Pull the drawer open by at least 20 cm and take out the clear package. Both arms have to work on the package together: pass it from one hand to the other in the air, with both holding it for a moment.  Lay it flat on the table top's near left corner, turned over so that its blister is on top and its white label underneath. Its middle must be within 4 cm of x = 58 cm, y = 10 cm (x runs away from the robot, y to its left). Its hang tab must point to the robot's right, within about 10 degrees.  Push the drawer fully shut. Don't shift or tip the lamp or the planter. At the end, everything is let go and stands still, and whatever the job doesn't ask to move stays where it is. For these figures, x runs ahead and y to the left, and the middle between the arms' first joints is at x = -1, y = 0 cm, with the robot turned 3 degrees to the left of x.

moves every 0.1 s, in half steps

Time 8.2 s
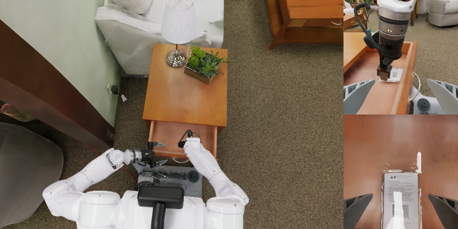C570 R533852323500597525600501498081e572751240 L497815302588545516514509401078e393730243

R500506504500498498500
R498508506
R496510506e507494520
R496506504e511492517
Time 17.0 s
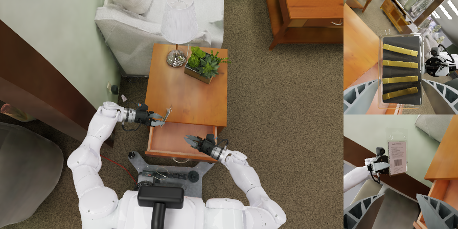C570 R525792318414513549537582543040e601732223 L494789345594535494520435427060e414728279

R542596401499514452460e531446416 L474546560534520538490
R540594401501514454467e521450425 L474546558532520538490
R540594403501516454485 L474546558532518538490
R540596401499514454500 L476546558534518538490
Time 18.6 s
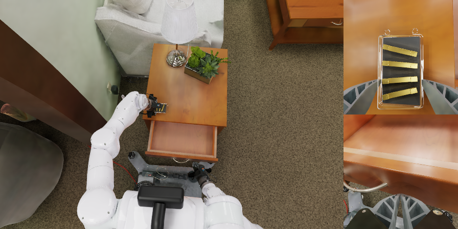C570 R541849292474567570596514522000e590736200 L479828379528593524491528404060e436720295

R496502496 L500508496
R496502496 L500504496
R496502496 L498504496
R498502498 L500504496
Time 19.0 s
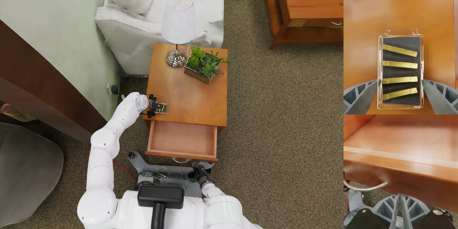C570 R540849292474567569596514523000e590736200 L479828379527593525491528404060e436720295

L500504496
hold
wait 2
L500504500
L500508500
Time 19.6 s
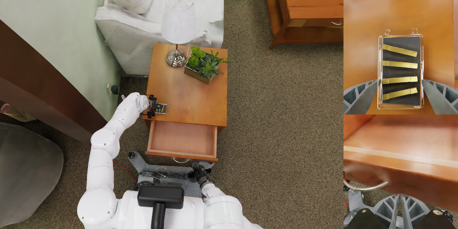C570 R540849292474567569596514523000e590736200 L479829379527593525491528404060e436720295

L500512500
L500512500
L498512500
L498510500
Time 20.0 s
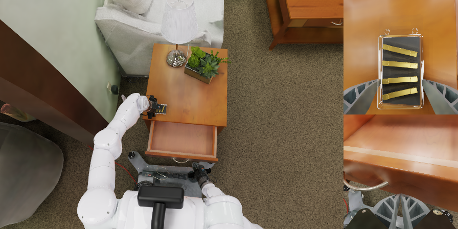C570 R540849292474567569596514523000e590736200 L479831379527593525491528404060e439721295

L500512500
L500500500
L500500500
hold
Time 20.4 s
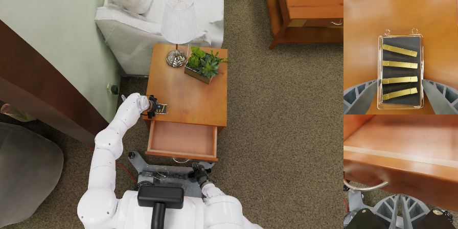C570 R540849292474567569596514523000e590736200 L479831379527593525491528404060e440721295

hold
hold
hold
R500500508 L500498500500500500521
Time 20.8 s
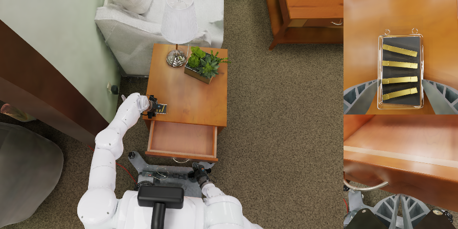C570 R540849292474567569596514523000e589736201 L479831379527593525491528404061e440721295

R501500516 L500496500502500500521
R502500532 L498496500502500500517
R505500546
R510496569 L498490496
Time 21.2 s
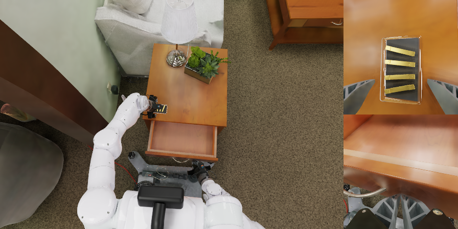C570 R540850297473569568596514524000e589738204 L479830379527593525491529405079e437721295

R514492591 L494480492
R517488615 L489458489
R520486625506502500500 L487440483
R522484631506502500500 L484428469
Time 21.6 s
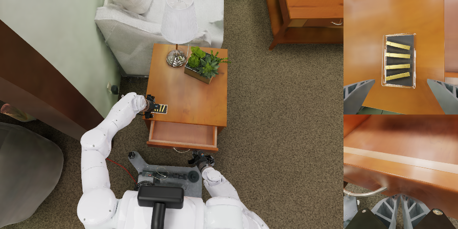C570 R541851314472569567596515524000e586743213 L475822376526593525491528404079e425717293

R524482631506504500500 L481426455
R524482627506504500500 L479430445
R522484623506504500500 L478432441
R521484611506504500500e470518564 L483444451
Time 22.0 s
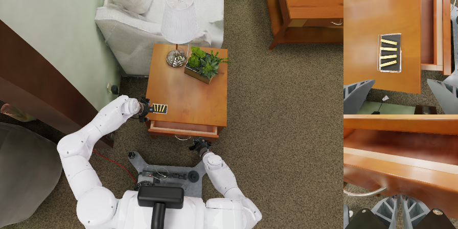C570 R544851335473568568596514524000e582748226 L469809365526593525491528405079e408711287

R518484599 L488454461
R517488577 L494470472
R516488563 L495480484
R513490545 L500488492
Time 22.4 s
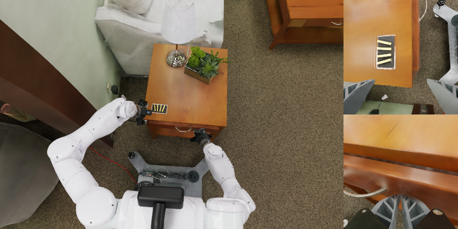C570 R545850348473568569596514524000e578749235 L467804360527593525491528405079e402708283

R510490533 L500492498
R505492520 L502494500
R505494512 L502496500
R502494508 L500496502
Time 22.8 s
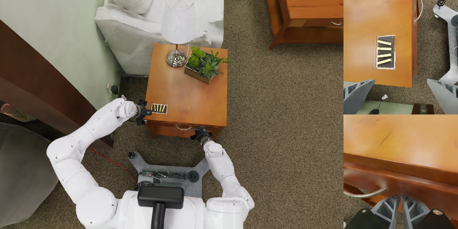C570 R546850350474567569596514523000e577749238 L467804360527593525491529405079e401708283

R502494508
R502494506
R502494506
R502494506
R502494506
R502496506
R502496504
R504498504
hold
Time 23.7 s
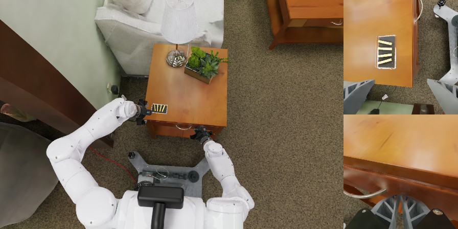C570 R546849351474567569596514523000e577749238 L467804360527593525491529405079e401708283

R502500506
R503500510
R502500508
R502500508
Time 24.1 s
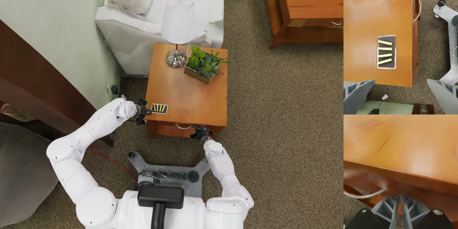C570 R546849352474567569596514523000e577749239 L467804360527593526491529405079e401708283

R503502510
R503500510
R501496514
R500500500500500500500
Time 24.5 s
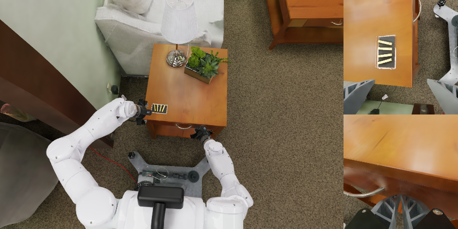C570 R547850352474568569596514523000e577749239 L467804360527593526491529405079e401708283

R500500500
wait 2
R502494492500500500540
R503490484500500500540
R510478461500500500540
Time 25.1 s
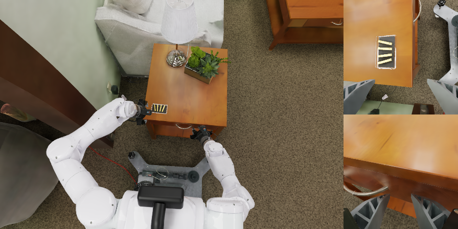C570 R546848350473567569596514523037e579749236 L467804360527593526491529405079e401708283

R516470441500500500540
R515466425498500500536
R513462417496500500521
R510464431496498500506
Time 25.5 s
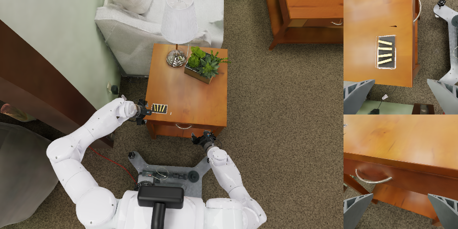C570 R550839339474567570596514523079e587744224 L467804360527593526491529405079e401708283

R508472441
R505484458
R502494468
R501502480
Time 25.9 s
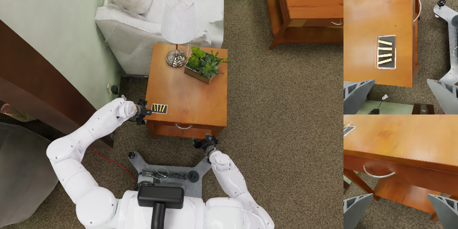C570 R551834333473567569596514523079e591741218 L467804360527593526491529405079e401708283

R501506488
R499508490
R499508490
R500506492
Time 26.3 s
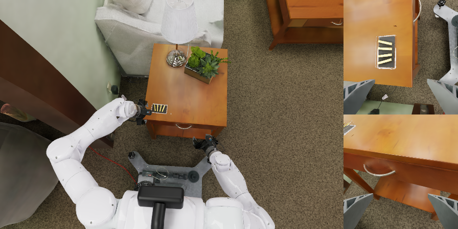C570 R551834332473567569596514523079e592740217 L467804360527593526491529405079e401708283

R500504496
R500504496
R498504498
R498502498
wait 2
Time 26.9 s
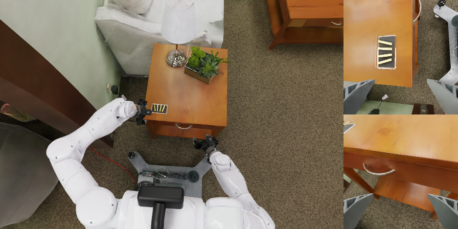C570 R551835332473568569596514523079e592740217 L467804360527593526491529405079e401708283

hold
hold
hold
hold
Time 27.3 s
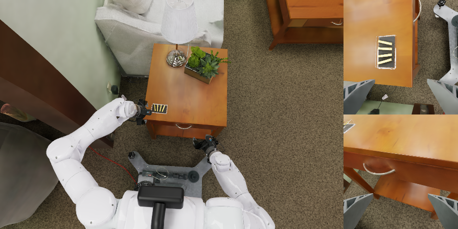C570 R551835332473568569596514523079e592740217 L467804360527593526491529405079e401708283

hold
hold
hold
hold
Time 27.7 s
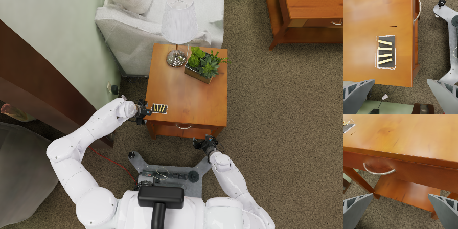C570 R551835332473568568596514523079e592740217 L467804360527593526491529405079e401708283

hold
hold
hold
hold
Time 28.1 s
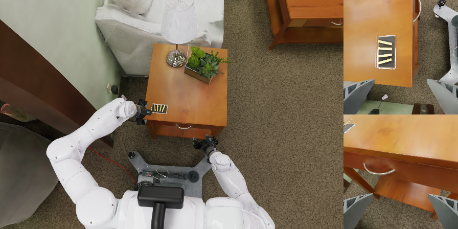C570 R551835332473568568596515523079e592740217 L467804360527593526491529405079e401708283

done
